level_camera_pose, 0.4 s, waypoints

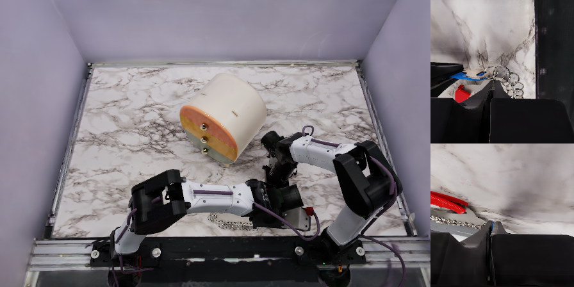R 165 942 315, -25 94 -25, 96 22 -15, 3. L 146 933 262, 34 94 6, -15 11 -98, 3. Camera 965, 0 87 49, 100 0 0
R541735329475594475596522485003 L537733315534594506485511402003

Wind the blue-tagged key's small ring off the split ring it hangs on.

R541736329476594475597521485000 L536734315532595506485511402000
